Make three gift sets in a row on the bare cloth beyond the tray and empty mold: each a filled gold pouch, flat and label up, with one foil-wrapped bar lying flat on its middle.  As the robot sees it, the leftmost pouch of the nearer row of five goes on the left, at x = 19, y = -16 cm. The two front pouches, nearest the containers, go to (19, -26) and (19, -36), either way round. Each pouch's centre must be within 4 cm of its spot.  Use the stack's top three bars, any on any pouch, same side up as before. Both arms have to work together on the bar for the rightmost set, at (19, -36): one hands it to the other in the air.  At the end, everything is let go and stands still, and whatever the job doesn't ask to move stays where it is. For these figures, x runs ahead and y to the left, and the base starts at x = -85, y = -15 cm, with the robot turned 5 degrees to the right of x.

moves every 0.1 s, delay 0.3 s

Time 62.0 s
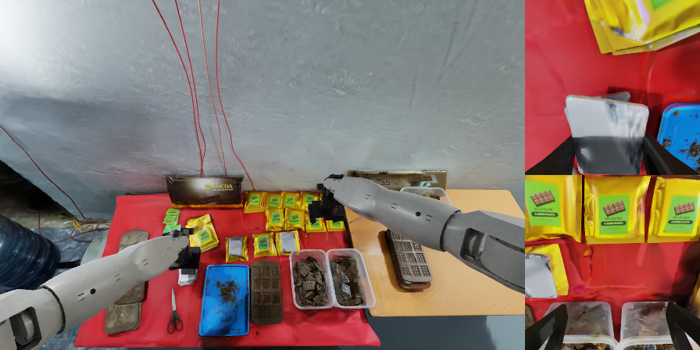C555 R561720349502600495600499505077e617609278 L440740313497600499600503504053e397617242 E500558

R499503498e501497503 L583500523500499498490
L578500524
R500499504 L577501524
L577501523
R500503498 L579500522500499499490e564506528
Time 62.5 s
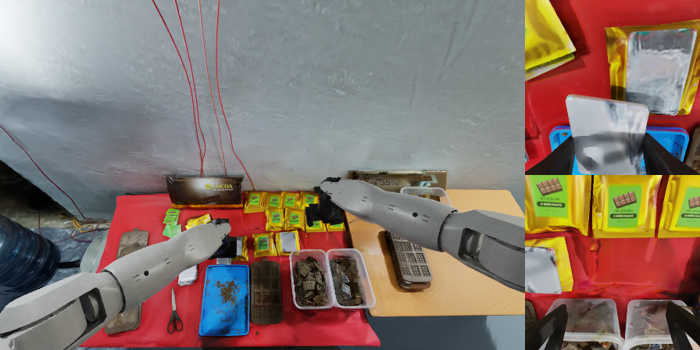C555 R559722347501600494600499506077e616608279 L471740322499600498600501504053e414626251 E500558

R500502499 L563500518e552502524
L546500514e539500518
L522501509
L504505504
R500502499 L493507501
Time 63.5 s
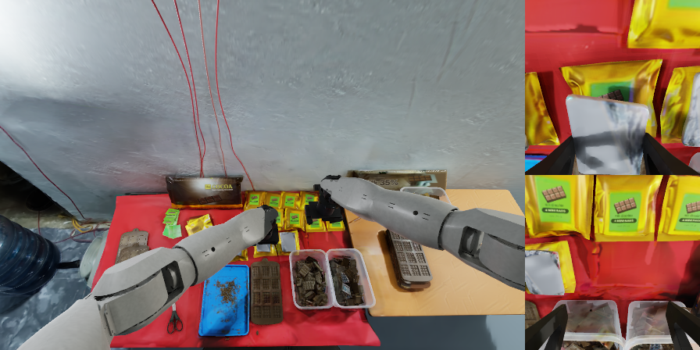C555 R559720348501600495600500506077e616608280 L507740334500600498600500506053e446630265 E500558

hold
R500502500
R500502499
hold
R501502500
R500502500
hold
L501504502
L502506504
L502511504
L506513506
L508513504
L507512501
L504509500
L502506500e503498506
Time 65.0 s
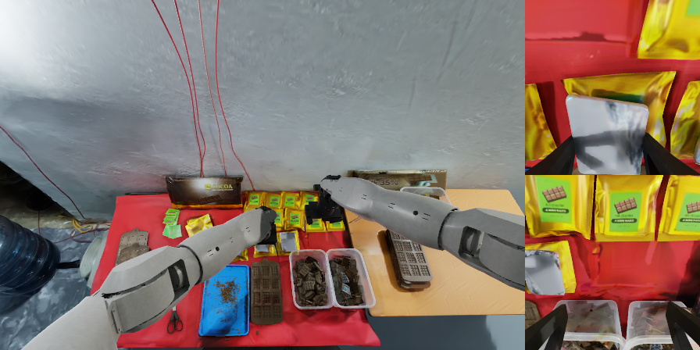C555 R559720348501600495600500506077e616608280 L506745336499600498600501507053e449630266 E500558

L501503501500500500519e500498506
L502500503501500500519
L500501502501500500515
hold
hold
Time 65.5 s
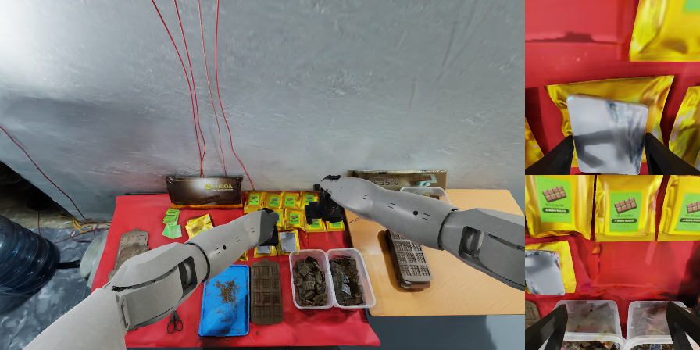C555 R559720348501600495600500506077e616608280 L507747336499600498600501506062e452629267 E500558

L502501500
L501502500
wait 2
L500497500
L500493500
L498477499
L492464500
L470454501501499500500
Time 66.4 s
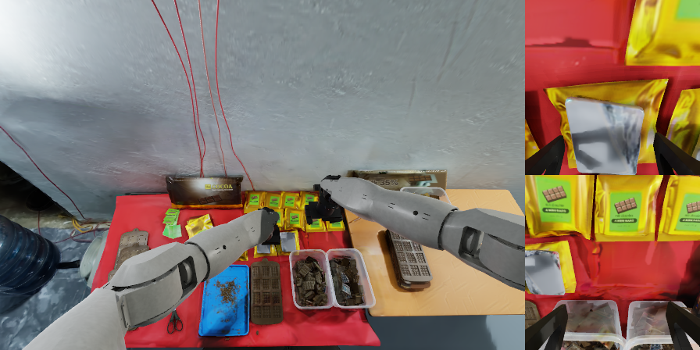C555 R559720348501600495600500506077e616608280 L508746336500600499600500506070e450628267 E500558

L450452501502499501500
L427461500504500501500e419477493
L412469499504500502500e414471490
L402481496505500502500e417469485
L397487498505500501500e420469479
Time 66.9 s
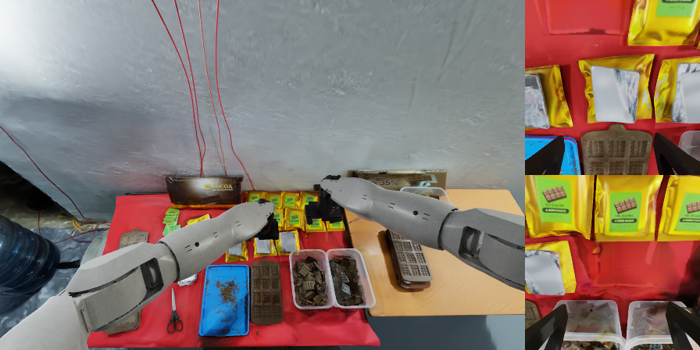C555 R559720348501600495600500506077e616608280 L503729335501600500600499505070e433626265 E500558

L406492498505500501500e432471480
L415496497504500501500e443474481
L441498498503499502500e463481488
L468499500
L494499502
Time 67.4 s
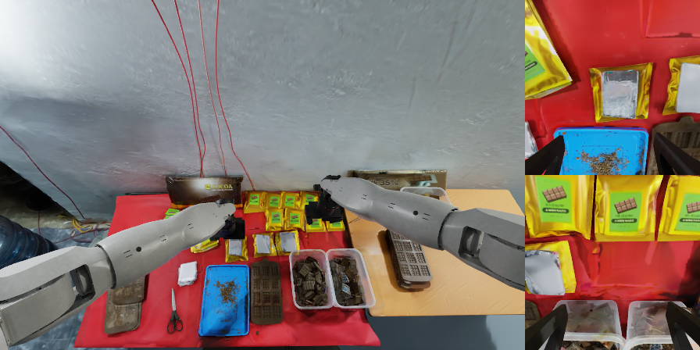C555 R559720348501600495600500506077e616608280 L473723333501600505600499504070e409617260 E500558

L510499502
L507499502
L503500502
hold
hold
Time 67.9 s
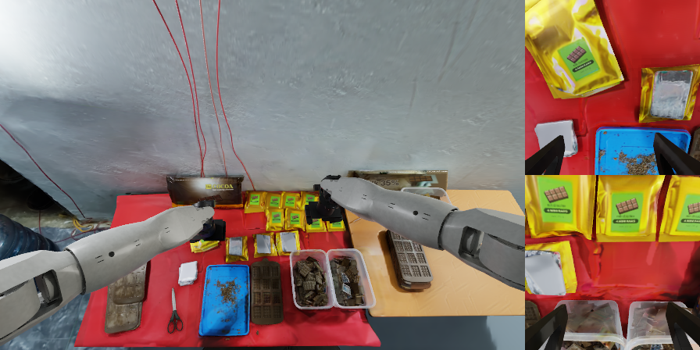C555 R559720348501600495600500506077e616608280 L460723332498600507600502506070e400612257 E500558

hold
hold
hold
hold
hold
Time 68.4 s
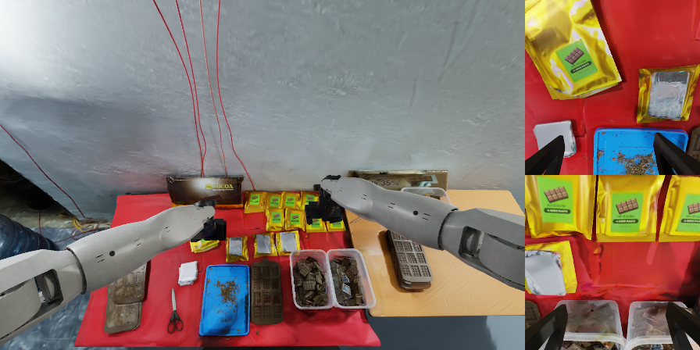C555 R559720348501600495600500506077e616608280 L460722333498600507600502506070e400612257 E500558

hold
hold
hold
hold
hold
